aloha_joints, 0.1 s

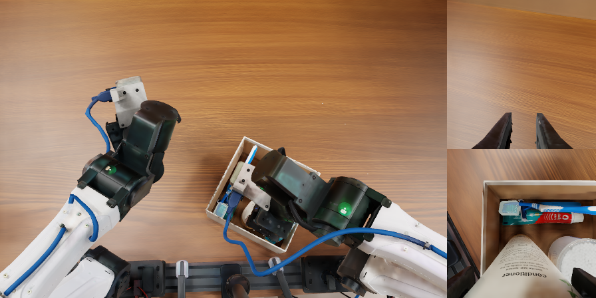R joints 56 59 50 -55 -3 -7, 129 -49 171, 20 37 -91, 88 -48 0, 71. L joints -32 63 44 -24 -39 -28, 311 185 214, 80 25 -55, 29 -96 -1, 20. Camera 3 22 890, 31 -1 -95, -3 -100 0
[-0.561, 1.104, 0.760, -0.427, -0.683, -0.490, 0.20, 0.974, 1.038, 0.872, -0.968, -0.050, -0.122, 0.69]

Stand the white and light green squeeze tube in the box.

[-0.561, 1.104, 0.760, -0.427, -0.683, -0.490, 0.19, 0.974, 1.038, 0.872, -0.968, -0.050, -0.122, 0.36]
